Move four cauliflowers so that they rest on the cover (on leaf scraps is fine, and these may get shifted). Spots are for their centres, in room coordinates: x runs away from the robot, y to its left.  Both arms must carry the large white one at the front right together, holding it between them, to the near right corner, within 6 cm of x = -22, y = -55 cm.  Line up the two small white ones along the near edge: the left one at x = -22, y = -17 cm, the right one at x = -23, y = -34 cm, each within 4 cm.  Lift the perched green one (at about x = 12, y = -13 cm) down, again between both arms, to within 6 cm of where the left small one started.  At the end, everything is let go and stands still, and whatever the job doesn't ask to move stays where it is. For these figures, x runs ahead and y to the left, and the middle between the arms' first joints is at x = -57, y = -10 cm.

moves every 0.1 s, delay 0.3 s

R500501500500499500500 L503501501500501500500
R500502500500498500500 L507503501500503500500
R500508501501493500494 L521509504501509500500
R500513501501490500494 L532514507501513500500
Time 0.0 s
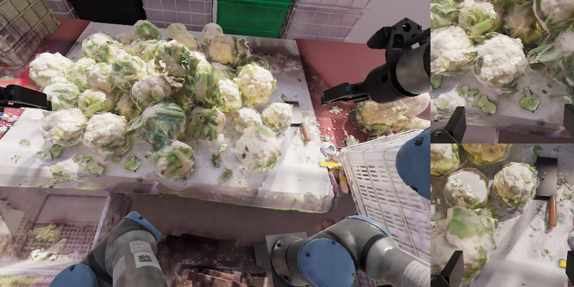C560 R585588335497589546599498510088 L402583316493588547599503511087

R500520502501484501486 L550521511502520500500
R499522502501481501491 L559525513502524500500
R500526502502478501483 L568528514502528499495
R499527502502478501491 L569529514502528499495
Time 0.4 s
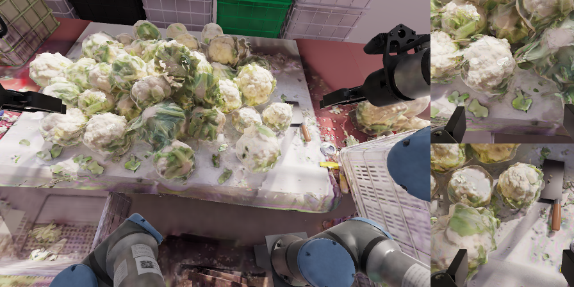C560 R585592335491588546598499521081 L412587318500587549600503496087

R500527502502478501483 L570529514501528499494
R499527502501478501491 L569530514502528499500
R500527502501478501483 L569530515501529498500
R500527502501477501491 L569531514501529498500
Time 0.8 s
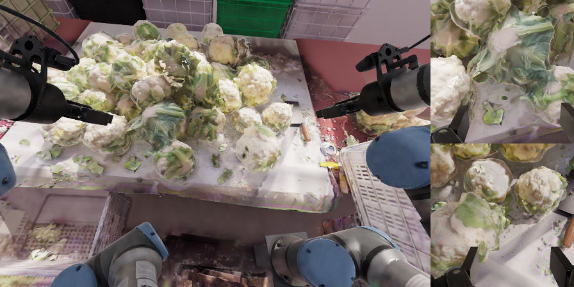C560 R584602336477587544588499547064 L436598323517586548593502462082

R500527502501477501483 L570530514501529498500
R499527502501477501491 L570530513501528498500
R499527502501478502483 L569530514501528498494
R500527502501478502491 L569530514501528498494
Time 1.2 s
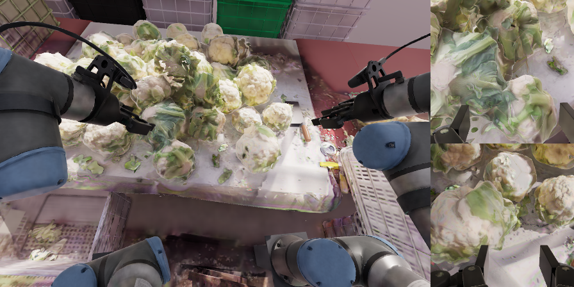C560 R584611336465586536571499570047 L461608328535585540573501432081

R500527501501478502483 L569529514501528498493
R500527501500478502490 L569529513501528498500
R500526501501478502482 L569529513500528498500
R500526502500478502491 L569529514500529498500
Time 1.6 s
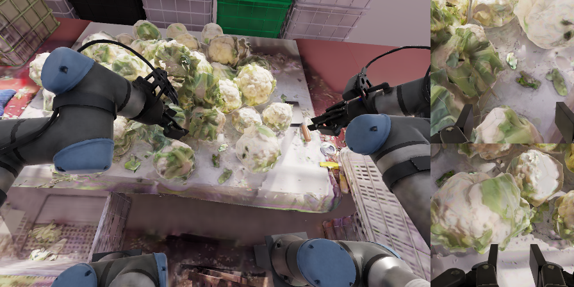C560 R584621337454585526549500587029 L486619333549583526546501411075

R500528501501479502484 L566530514500527498500
R500528502500480502493 L562531512500526498500
R500532501500484501488 L549534509500520498500
R500534501500487501495 L538536507500516499500
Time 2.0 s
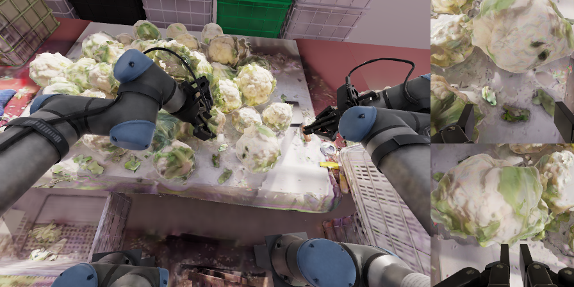C560 R584630337447584513523500597012 L510630338557582507512500401074

R500533500500493500500 L520534504500508499500
R500529500500497500500 L511529503500504500500
R500519500 L503519501
R500512500 L501513500
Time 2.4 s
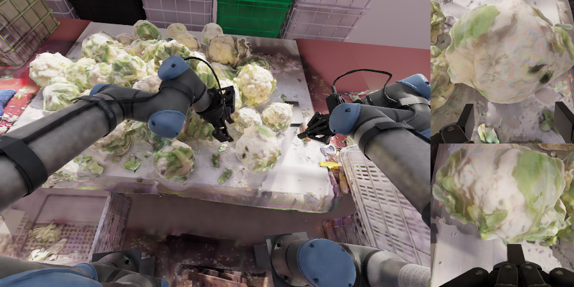C560 R584641338444583504507500600000 L524641341558581495492500400074

R500505500 L500505500
R500503500 L500503500
hold
hold
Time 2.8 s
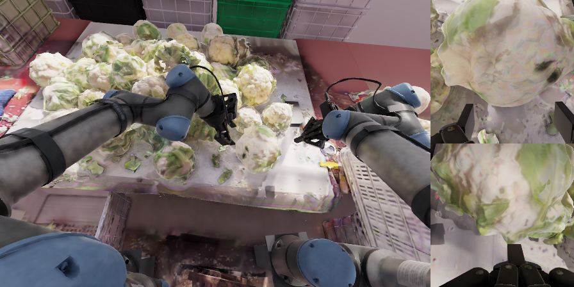C560 R584647338444583503506500600000 L526648341558581494490500400074

hold
R500503500 L500503500
R500506500 L500506500
R500517500 L501518500
R500527500 L501527500
R499537499500499500500 L501537499
R499539499 L501539499
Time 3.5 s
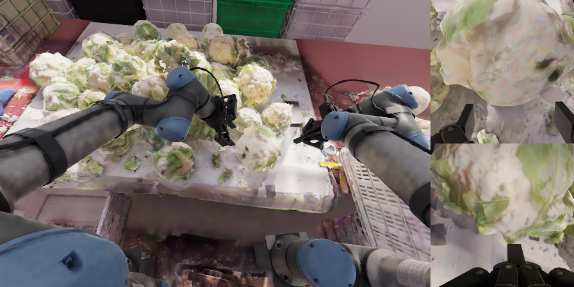C560 R584650338444583503506500600000 L526650341558581494490500400074

R498540500 L503541499500499500500
R498539500 L504540499
R495534500 L506534498
R492529500500499500500 L508530498
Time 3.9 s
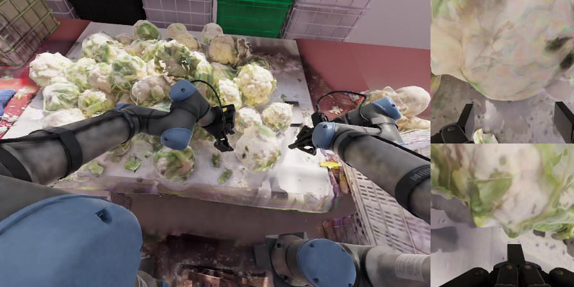C560 R584663338444583503505500600000 L526663341558581495490500400074

R489524501 L511524498
R488523501 L513524498
R488520500 L513520498
R488518500 L512519498
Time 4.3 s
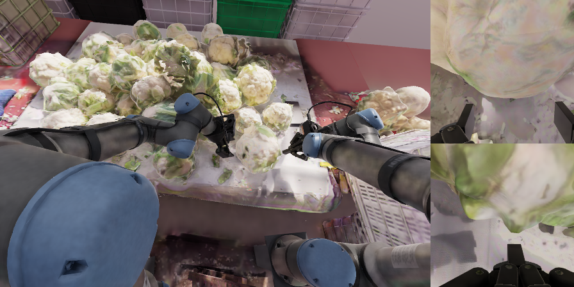C560 R581674338444583503504500600000 L529674341558581495491500400074

R490513500 L510513499
R492510500 L509510499
R493506500 L507506500
R494505500 L507504500
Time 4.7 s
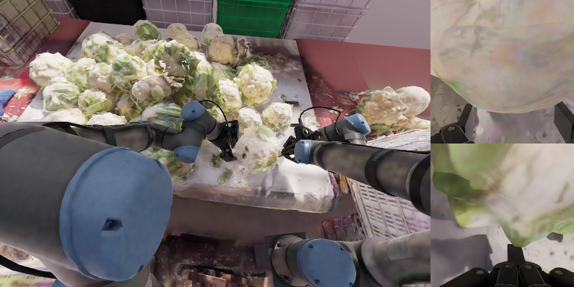C560 R577681338444583503504500600000 L533681340558581495491500400074

R495501501 L505501500
R496499501 L505499500
R497493500 L502494499
R499489499 L502490499
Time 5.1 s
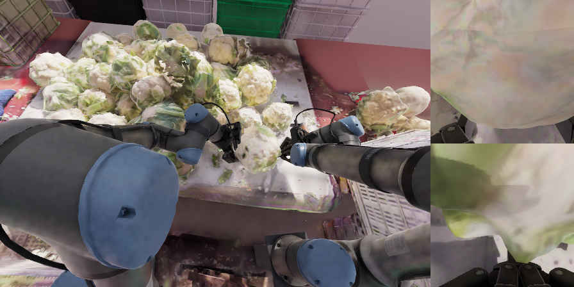C560 R575683338444583502504500600000 L535683340558581495491500400074

R501483496 L501483496
R501479494 L502479493
R500476493 L503474492
R500476493 L503475492
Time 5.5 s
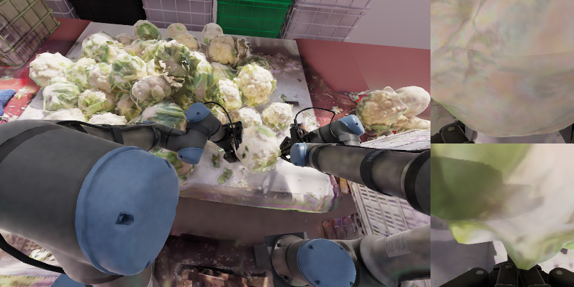C560 R575680337445583502504501600000 L536681339558581494491500400074

R500483495 L503482494
R500488497 L503487496
R499495500 L502494498
R499496501 L502495499
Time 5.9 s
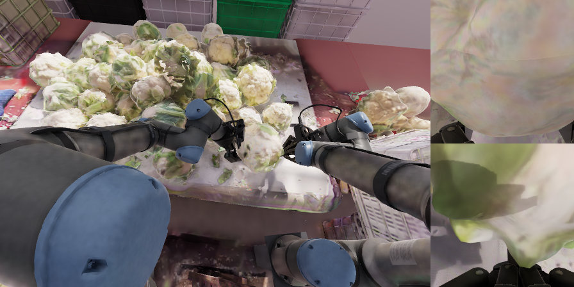C560 R575673334445583502504500600000 L536673337558581495491500400074

R499498501 L502497500
R499498501 L502496500
R499498501 L502496500
R499498501 L502496500
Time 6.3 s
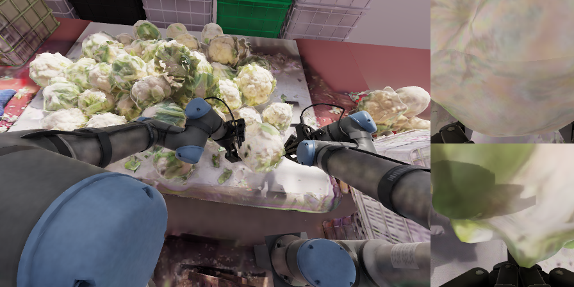C560 R575672334445583502504500600000 L536672336558581495491500400074

R499498501 L502497500
R499498501 L502497500
R499498501 L502497500
R499498501 L502497500
R499498501 L502497500
R499498501 L502497500
R499498501 L502497500
R502498502500499501500 L505497499500499499500
R505498503500497501500 L507497499500497499500
R516498507500492501500 L519497495500492499500
R525499510500488500500 L529499493500488500500
R538500514500483500500 L543499489500483500500
R542500516500480500500 L549499487500480500500
R545500517500477501500 L555498485501478499500
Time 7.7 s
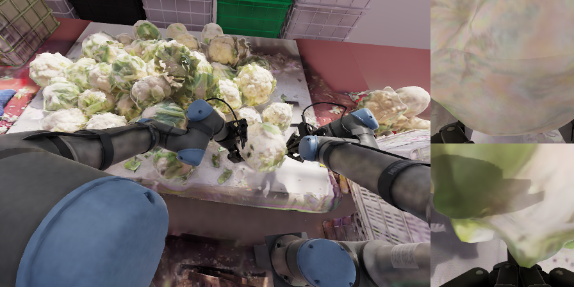C560 R580672336444583498496500600000 L541672335558581500500500400074

R545499516500477501500 L556499486501478499500
R544499516500477501500 L557498487501478499500
R543500515500478500500 L558498488500478499500
R541501515500478500500 L558498488500478500500
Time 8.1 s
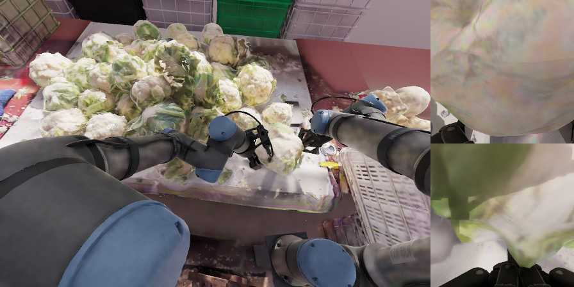C560 R596672342447583483470500595000 L559672330556581515526500403074

R540501514500479500500 L558499489500478500500
R532504511499482501500 L549502492501482499500
R526508508499485501500 L541506494501485499500
R515513504499491500500 L523511497501491499500
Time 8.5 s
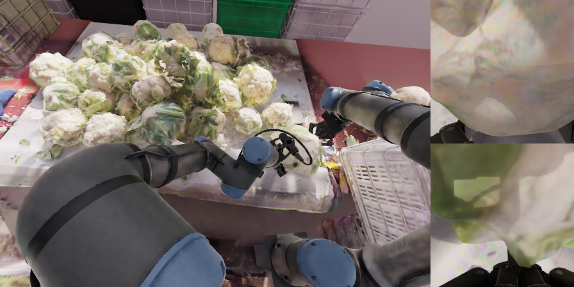C560 R612672348454583470445500584000 L579672326550582530552500414074

R510514503500495500500 L514511498501495500500
R503512501 L502510500
R503509502 L500507499
R504504503 L497502499
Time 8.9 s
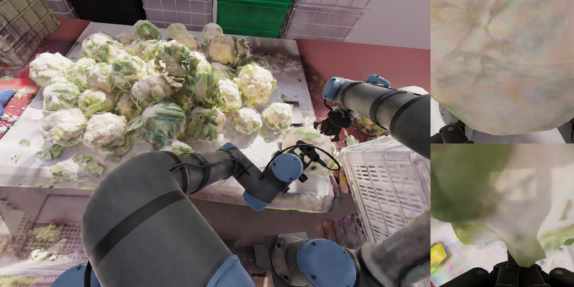C560 R619675350458583463434500575000 L590676324546581537563500422074

R505503503 L495502497
R505501504 L493500495
R505500504 L490499493
R506500505 L486499489
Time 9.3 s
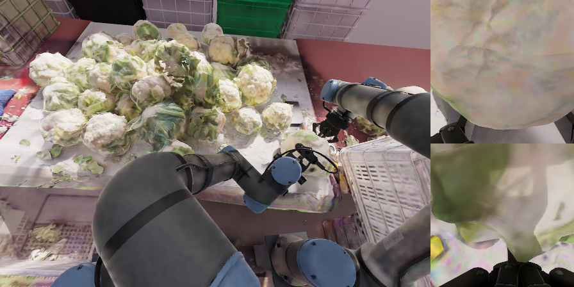C560 R620678351458583463434500575000 L589678323545581537563500422074

R507500504 L484499487
R506501504 L484498488
R500500500 L500500500
R500500500 L500500500
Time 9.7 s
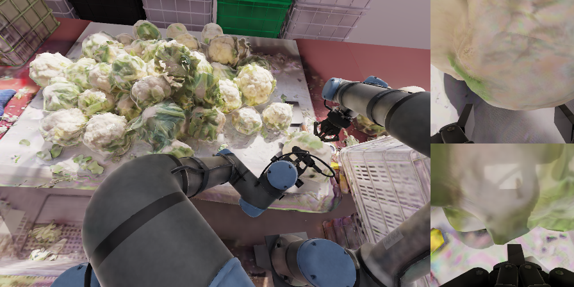C560 R621678353458583463434500575000 L586678320545581537563500422074

L506501505
R502499501 L498502498
L504502504
L503501503
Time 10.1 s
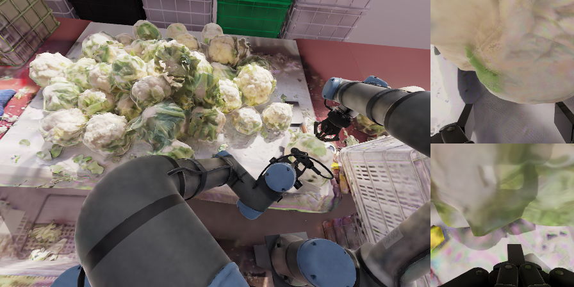C560 R622677354458583463434500575000 L584678318546581537563500422074

L502501503
L499502501
L499502501
L499502501
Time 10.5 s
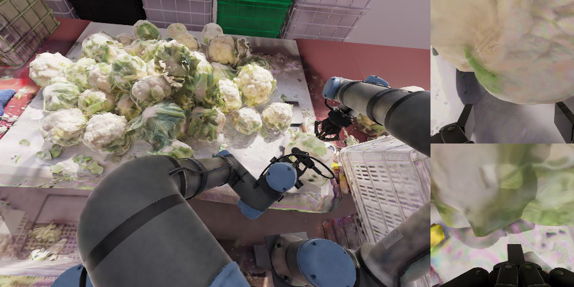C560 R622677354458583463434500575000 L586678319546581537563500422074

L499502501
R500499500 L498501500
R500498501 L497501499
R502495502 L492498495
R503491504 L488495491
R506484506 L483488487
R507478508 L480484485
R511467510 L477474485
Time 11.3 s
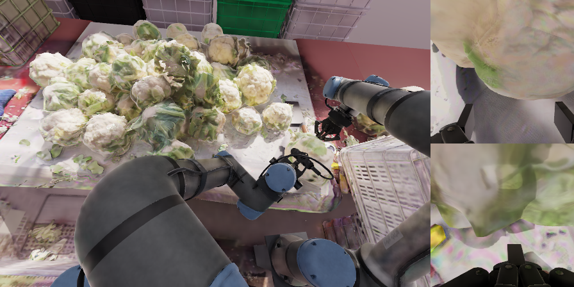C560 R623676354458583463434500575000 L584677317545581537563500422074

R512460511 L476468486
R511451510 L474458489500500500492
R509447509 L471453491500500500492
R505443505 L468447495500500500481
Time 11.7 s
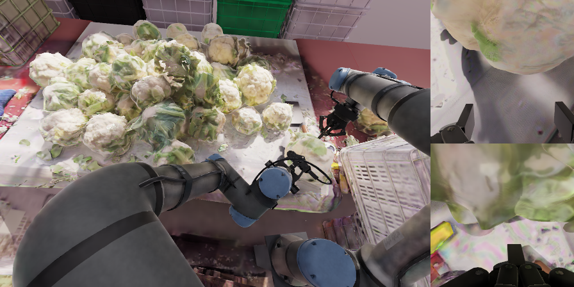C560 R626667357458583462434500575000 L576669312545581537563500422074

R503442504 L466445498500500500488
R495448505502499499500 L462446504500500500479
R489454509502499498500 L458449508500499501489
R476471516504498497500 L449459516499499501484
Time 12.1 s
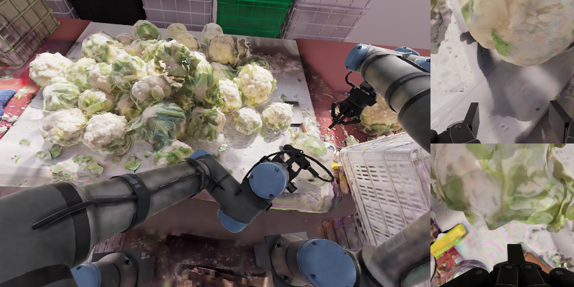C560 R628648359458583462434500575000 L566651309546581537563500422055

R468482522504497495500 L442465522499498501493
R458496528506495494500 L434474529499498501488
R455501530506495494500 L433475531499497501494
R452505532507495494500 L431478533499498501489
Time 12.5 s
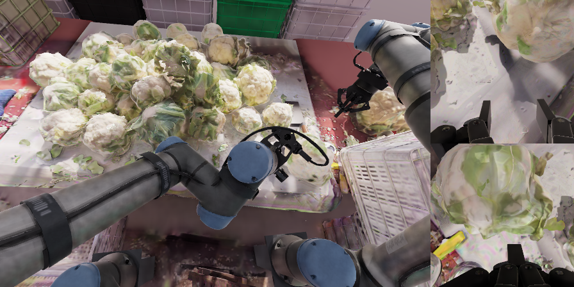C560 R621636364461585465432500573000 L548635314545582537564500423038

R452505532507495494500 L431477533499498501494
R452504532507495494500 L431478532499498501489
R452504531507495494500 L432478532499497501494
R452504532507495494500 L432477533499497501489
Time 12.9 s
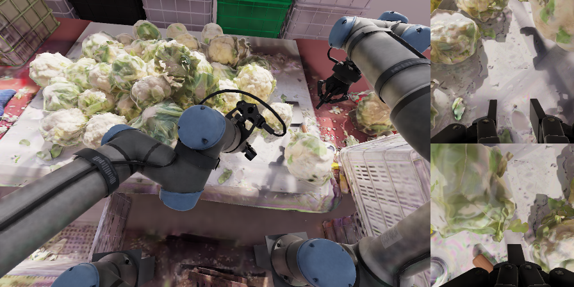C560 R605637375470590469428500569000 L524626326543582537566500425027

R452506532507495494500 L432477534499497502494
R452506532507495494500 L431477533499498501489
R452506533507495494500 L431477533499498501494
R452506532507495495500 L432477533499498501489
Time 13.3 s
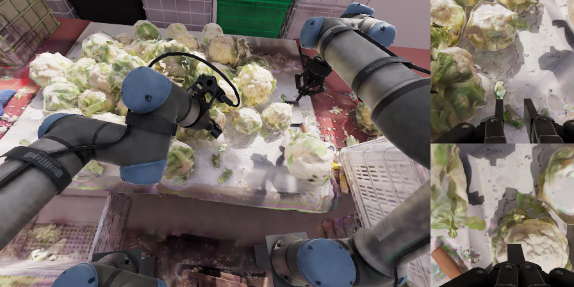C560 R588639386479595475423500564000 L500618337540584537568500427015

R453506532507495495500 L433477533499497501494
R459504527506496496500 L442481528499498501491
R465503524505497496500 L450484523
R478502515504498498500 L469491515499499501500
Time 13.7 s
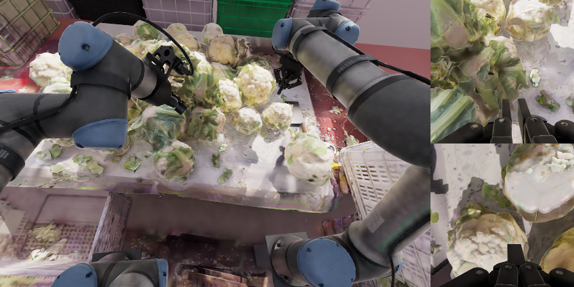C560 R571642397487598482419500559000 L475610349538584538570500429004

R486501510503499499500 L481495509
R495500504 L494499503
R497499502 L496500501
hold
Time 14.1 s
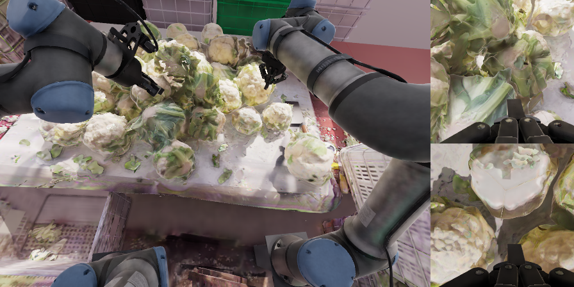C560 R562643403491599487418500557000 L462605355537585538571500430000

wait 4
R502501499
R503503497501500502500
R507511494506500503500
R510516493511500505500
R508527495516501502500
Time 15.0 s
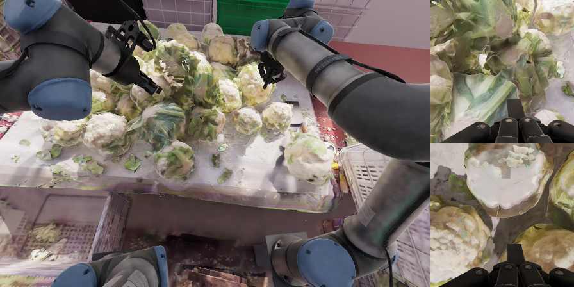C560 R561644403491599488418499557000 L461605355537585537571500430000

R504533498519501500500
R499539501515502498500
R497539502511501499500
R495538504504501499500
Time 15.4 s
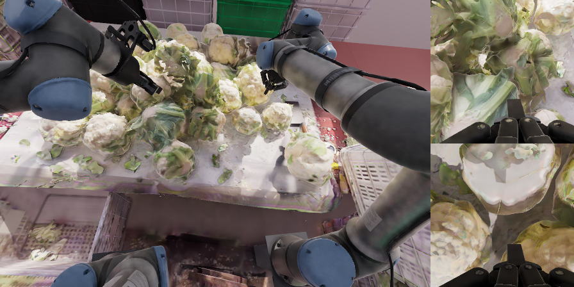C560 R564652402487599505418487556000 L461605355537585537571500430000

R495540502
R495534502
R496531501
R496522501
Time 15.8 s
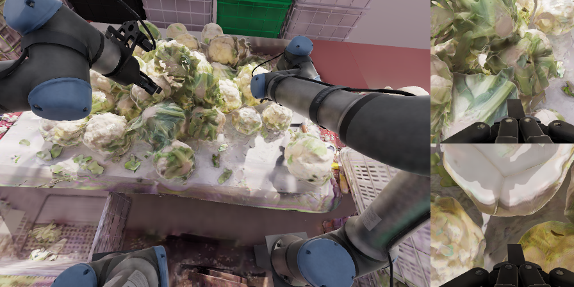C560 R563664403489598514419482556000 L461605355537585537571500430000

R496519500
R496511498
R496507495
R496503494
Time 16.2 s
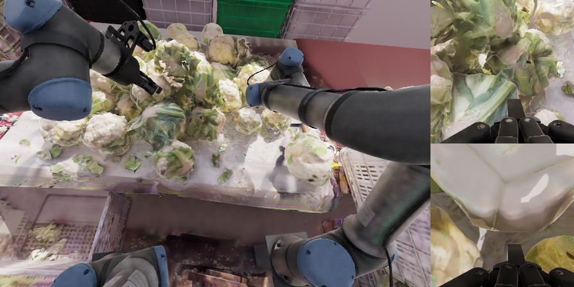C560 R561675403489598514419483556000 L461605355537585537571500430000

R496501494
R495499496500498500500
R494499496500497500500
R492499496500495500500
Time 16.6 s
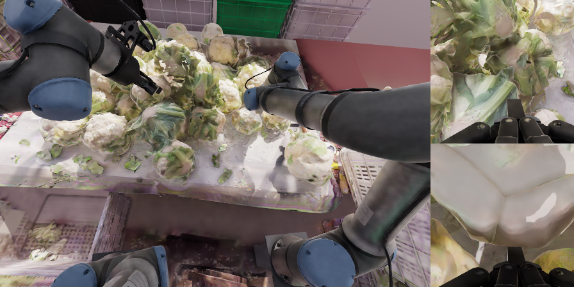C560 R560677402489598514419483556000 L461605355537585537571500430000

R492499496500495501500
R491499497500494501500
R491499497500494500500
R491499497500494500500
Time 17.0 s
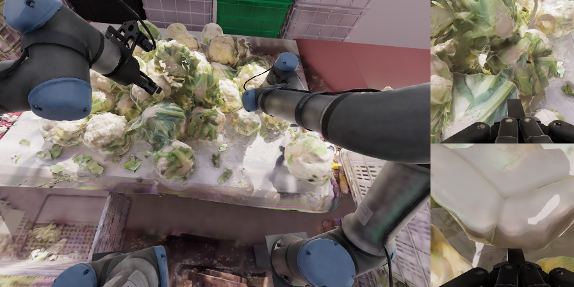C560 R557677401488598514416483552000 L461605355537585537571500430000

R491499497500494500500
R492499497500494500500
R491499497500493500500
R492499496500493500500
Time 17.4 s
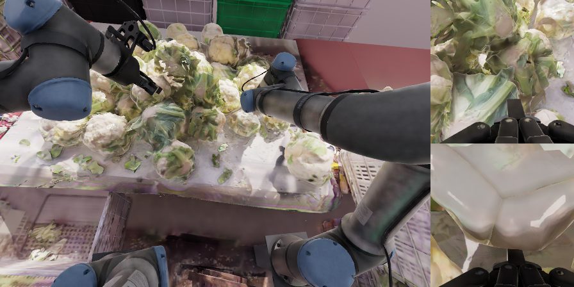C560 R554677400487598513413483546000 L461605355537585537571500430000

R493499495500494500500
R494500493500494500500
R495500492500494500500
R495500491499494501500
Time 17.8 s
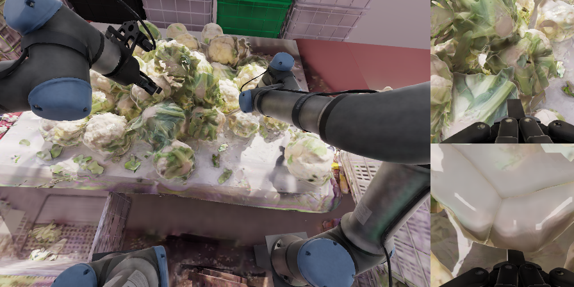C560 R552677399486598512409483538000 L461605355537585537571500430000

R494499492500494501500
R495499492500495500500
R495499492500495500500
R495499492
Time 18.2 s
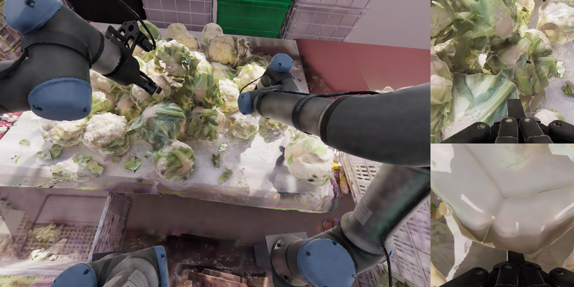C560 R550677396485598511407482532000 L461605355537585537571500430000

R495500491
R495499491
R496499492
R496499493
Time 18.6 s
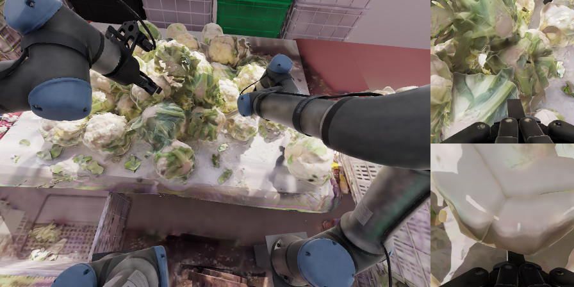C560 R548677394485598510406483528000 L461605355537585537571500430000

R496500493
R497499495
R498499497
R499499498
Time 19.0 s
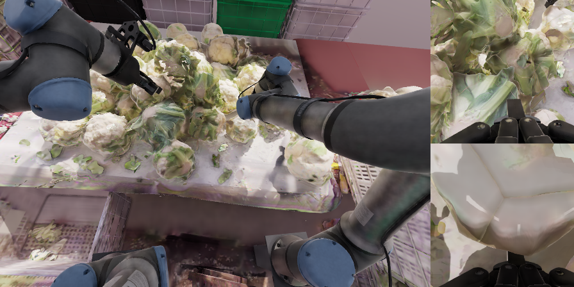C560 R547677391485598510406483528000 L461605355537585537571500430000

hold
hold
hold
hold
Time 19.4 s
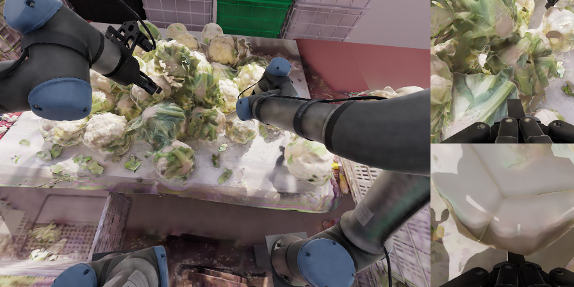C560 R547677390485598510406483528000 L461605355537585537571500430000

R500500501500500500514
R500500502500500500506
R503501504499502499524
R506502506498504499512
